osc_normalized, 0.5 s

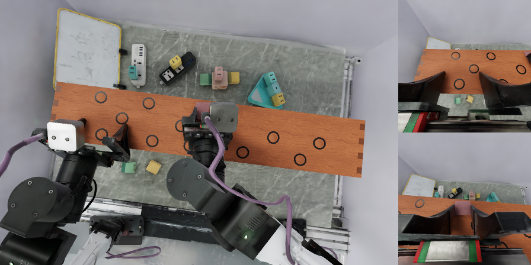R 377 -9 389, 95 1 -32, 0 -100 -3, 44. L 343 215 387, 93 -9 -35, -10 -100 0, 91. Camera 298 8 853, 7 -1 -100, 2 -100 1

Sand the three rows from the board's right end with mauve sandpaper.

[0.016, -0.176, -0.002, -0.201, -0.012, -0.085, 0.37, -0.002, -0.002, 0.001, 0.000, 0.000, 0.000, -0.99]
